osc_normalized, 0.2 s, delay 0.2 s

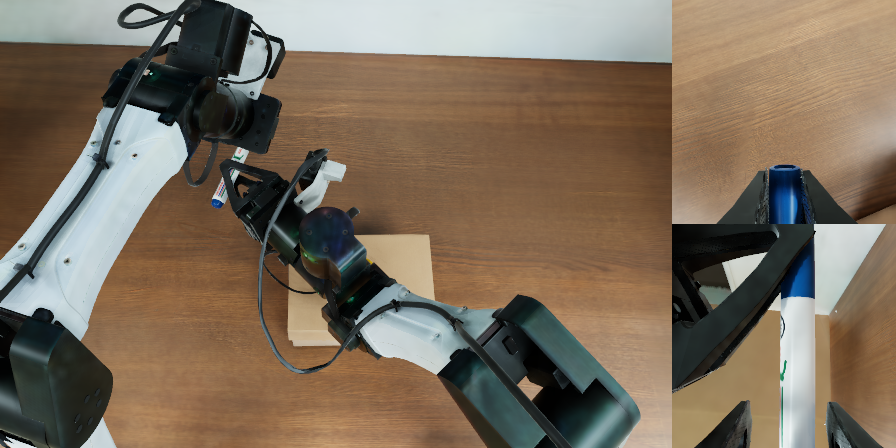R 387 133 205, 70 72 -2, 5 -7 -100, 37. L 467 110 213, 51 -17 -84, -32 -95 0, 15. Camera 58 6 811, 40 -1 -91, 3 -100 2

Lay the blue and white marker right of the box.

[0.000, -0.002, 0.003, 0.006, -0.003, 0.000, 0.36, 0.005, 0.000, -0.008, 0.003, 0.002, -0.005, 1.00]
